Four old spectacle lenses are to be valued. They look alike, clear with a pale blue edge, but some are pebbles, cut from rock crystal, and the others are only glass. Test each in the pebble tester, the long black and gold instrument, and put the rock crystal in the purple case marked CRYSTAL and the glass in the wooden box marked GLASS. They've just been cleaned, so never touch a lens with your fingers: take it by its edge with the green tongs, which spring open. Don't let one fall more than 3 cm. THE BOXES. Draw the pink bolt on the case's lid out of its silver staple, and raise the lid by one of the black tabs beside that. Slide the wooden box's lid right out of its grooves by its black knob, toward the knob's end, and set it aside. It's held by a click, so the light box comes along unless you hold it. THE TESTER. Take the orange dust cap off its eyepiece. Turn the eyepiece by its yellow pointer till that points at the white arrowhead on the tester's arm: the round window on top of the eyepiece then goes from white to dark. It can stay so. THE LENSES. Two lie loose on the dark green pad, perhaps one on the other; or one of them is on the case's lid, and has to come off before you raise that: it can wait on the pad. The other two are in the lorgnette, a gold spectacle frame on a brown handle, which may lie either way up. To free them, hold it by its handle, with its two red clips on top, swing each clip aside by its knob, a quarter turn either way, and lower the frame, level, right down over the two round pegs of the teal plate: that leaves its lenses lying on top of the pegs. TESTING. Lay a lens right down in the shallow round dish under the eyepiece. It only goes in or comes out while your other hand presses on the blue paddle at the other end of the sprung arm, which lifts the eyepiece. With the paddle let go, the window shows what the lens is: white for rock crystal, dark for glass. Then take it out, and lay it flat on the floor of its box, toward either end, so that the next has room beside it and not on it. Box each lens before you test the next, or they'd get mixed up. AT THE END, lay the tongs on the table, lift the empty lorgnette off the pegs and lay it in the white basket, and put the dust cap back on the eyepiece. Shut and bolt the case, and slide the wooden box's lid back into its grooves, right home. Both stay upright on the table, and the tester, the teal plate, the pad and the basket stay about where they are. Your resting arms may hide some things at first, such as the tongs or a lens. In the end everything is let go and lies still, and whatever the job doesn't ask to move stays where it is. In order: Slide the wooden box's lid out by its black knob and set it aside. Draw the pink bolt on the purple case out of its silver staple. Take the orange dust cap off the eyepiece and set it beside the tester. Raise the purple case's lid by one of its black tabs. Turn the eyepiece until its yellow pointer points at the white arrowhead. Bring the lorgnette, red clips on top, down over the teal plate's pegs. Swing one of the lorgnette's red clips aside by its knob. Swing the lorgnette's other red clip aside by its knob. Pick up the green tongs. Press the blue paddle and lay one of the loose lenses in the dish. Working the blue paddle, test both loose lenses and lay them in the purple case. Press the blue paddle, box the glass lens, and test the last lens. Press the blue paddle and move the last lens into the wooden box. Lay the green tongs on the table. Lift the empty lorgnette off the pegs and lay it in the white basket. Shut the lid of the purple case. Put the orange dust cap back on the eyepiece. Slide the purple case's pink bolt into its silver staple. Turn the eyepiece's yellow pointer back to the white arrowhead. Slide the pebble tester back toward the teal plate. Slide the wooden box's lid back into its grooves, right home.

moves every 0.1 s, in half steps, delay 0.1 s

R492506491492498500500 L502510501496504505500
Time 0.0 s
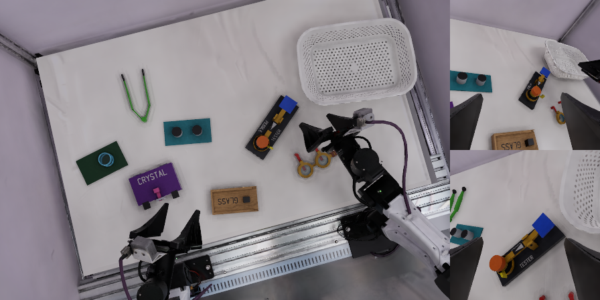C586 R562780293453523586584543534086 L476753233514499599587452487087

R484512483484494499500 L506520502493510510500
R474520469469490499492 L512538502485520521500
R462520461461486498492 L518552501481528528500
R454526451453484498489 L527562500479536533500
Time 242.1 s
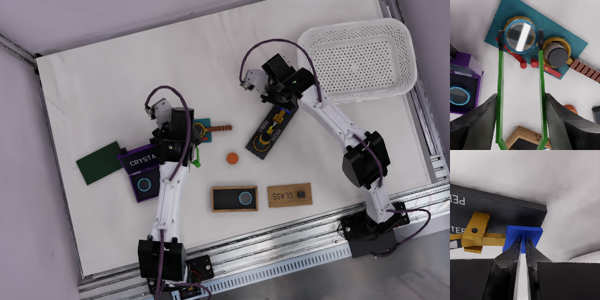C586 R546820311483598506533500594000 L471805278482593532582496558049

L519410493515504500490
L525378493521506500490
L538356493527512500490
L543352490529514501490
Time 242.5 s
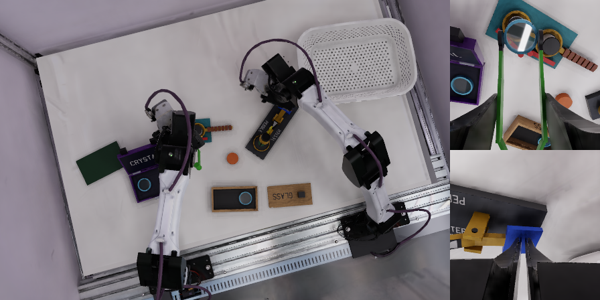C586 R546820311483598506533500594000 L474793277483590539584492554049

L555368479525518499490
L563384471521522500490
L571410467516526503490
L571426467512528502490
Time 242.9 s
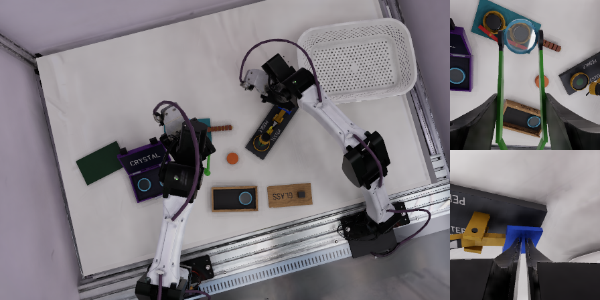C586 R546820311483598506533500594000 L484774273490585552589484543049

L563440473511524504490
L565454474510524503490
L571462472508526502490
L571468474508526502490
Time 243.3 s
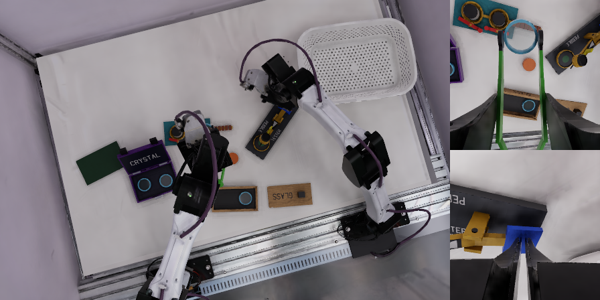C586 R546820311483598506533500594000 L494769268497584554594484531049

L573478474506526502490
L575488475505526504490
L572494476503526503490
L572512476501526504490
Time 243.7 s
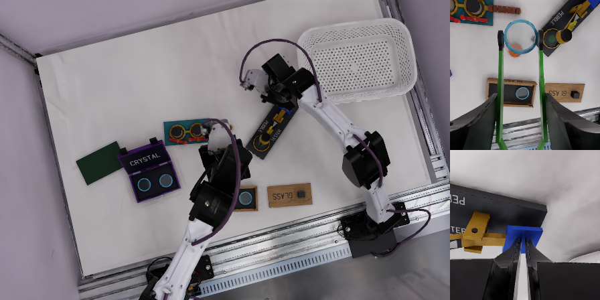C586 R546820311483598506533500594000 L506769262504584554597485517049

L567528479496524505490
L562542481494520506490
L559562485491518510490
L559580491488518511490
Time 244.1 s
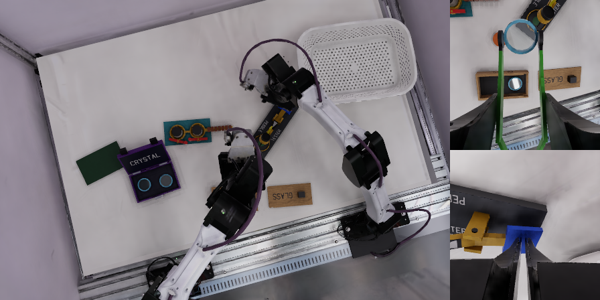C586 R546820311483598506533500594000 L516771257509585552599487504049

L556586496488514511490
L550592501486512510490
L544594501489510509490
L539590503489508507490
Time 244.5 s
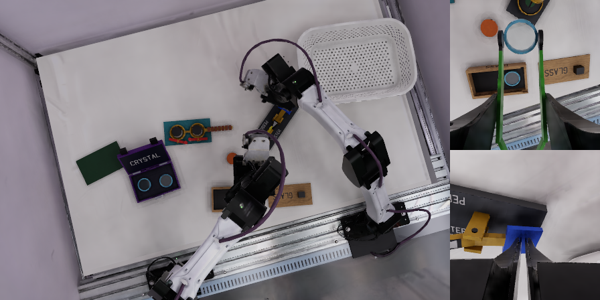C586 R546820311483598506533500594000 L523783253508590543600493497049

L535596509489506507490
L533598516489504507490
L528584519492504506490
L523572534494504505490
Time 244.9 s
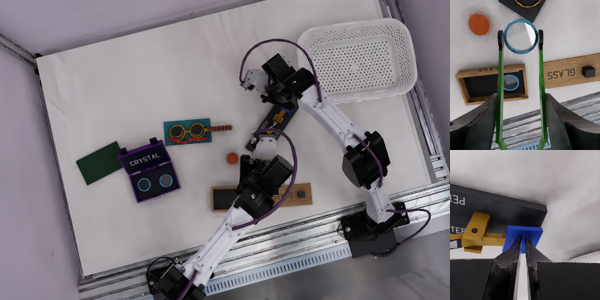C586 R546820311483598506533500594000 L525795253505592538600497495049

L518556545
L515542546
L513532552
L511522554
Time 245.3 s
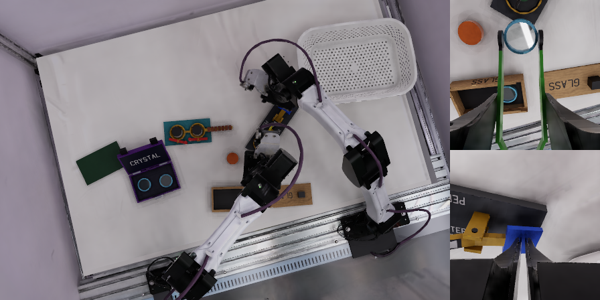C586 R546820311483598506533500594000 L527803257503594535600499493049

L513514554
L513508552
L513504540
L512504537
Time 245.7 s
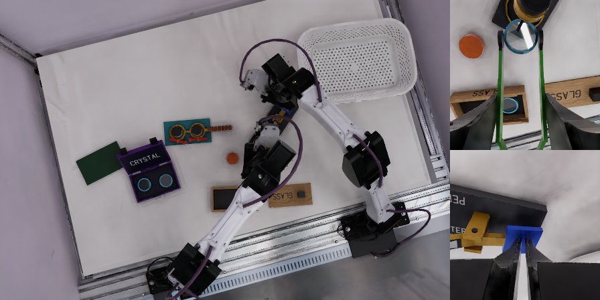C586 R546820311483598506533500594000 L527805261503594535600499493049

L512506535
L511508539
L511510539
L510510536
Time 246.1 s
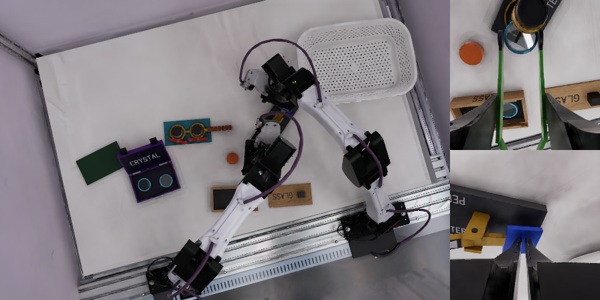C586 R546820311483598506533500594000 L528805264504593535600499493049

L509506532
L508504528
L509504524
L510504522
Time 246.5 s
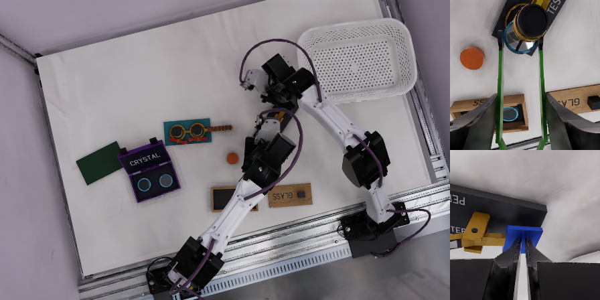C586 R546820311483598506533500594000 L528806265503594535600499493049

L510504522
L507504519
L503502511
L501500504
